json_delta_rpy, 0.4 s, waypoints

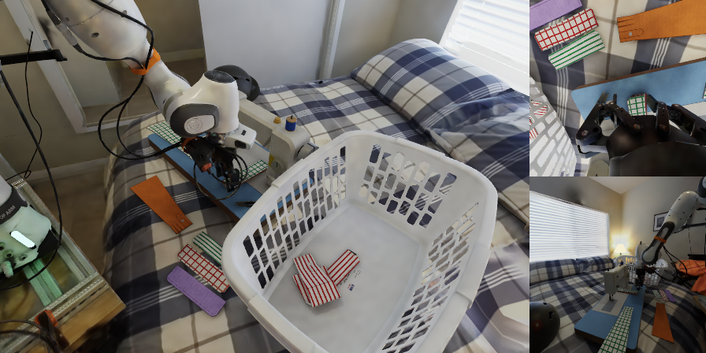R 482 -233 109, -3 3 -100, 29 96 2, 66. Camera 91 -713 732, 55 45 -70, 65 -76 2

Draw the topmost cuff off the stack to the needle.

{"arm": {"position": {"x": 29.2, "y": 11.1, "z": -16.5}, "rotation": {"roll": 1.3, "pitch": 1.3, "yaw": 12.2}}}
